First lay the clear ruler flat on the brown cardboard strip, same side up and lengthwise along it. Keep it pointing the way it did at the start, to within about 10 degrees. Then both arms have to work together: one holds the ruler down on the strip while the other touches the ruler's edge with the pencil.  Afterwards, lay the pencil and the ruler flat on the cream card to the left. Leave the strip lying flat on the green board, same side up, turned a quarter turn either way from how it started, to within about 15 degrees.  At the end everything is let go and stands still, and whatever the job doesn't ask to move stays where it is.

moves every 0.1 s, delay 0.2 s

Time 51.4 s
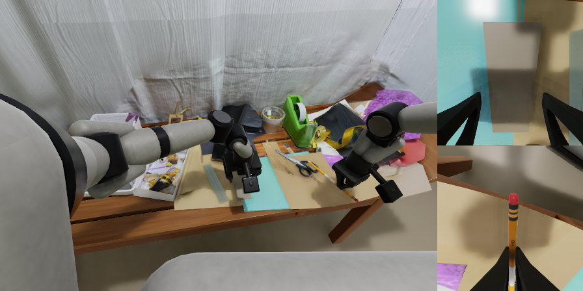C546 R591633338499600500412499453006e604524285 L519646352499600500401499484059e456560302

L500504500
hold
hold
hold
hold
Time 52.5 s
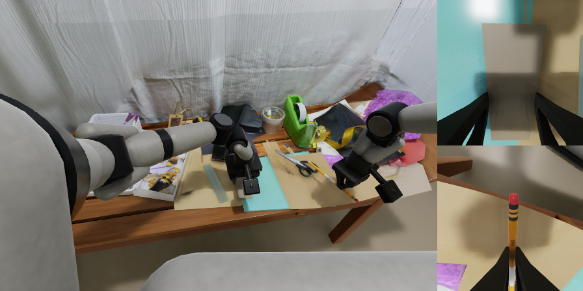C546 R591633338499600500412499453006e604524285 L520648352500600500401500485044e457561302

hold
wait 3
L500490500500497500490
L501480500500494500490
L504481500500487500490
L508486503501483500490
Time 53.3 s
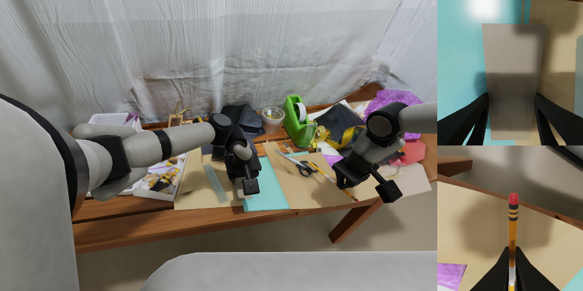C546 R591633338499600500412499453006e604524285 L520647352500600500402500482044e456561301

L508493500500482500490
L508496498499482499490
L509497497499482499490
L509497497499482500490
L510497497500482499490
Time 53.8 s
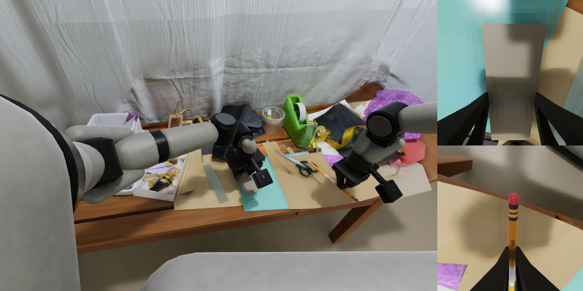C546 R591633338499600500412499453006e604524285 L521642354499600501412500453044e454562300

L512496497500482499490
L514496496499483499490
L514496497499483499490
L514495497500483498490
L514495497500483498490e511500503
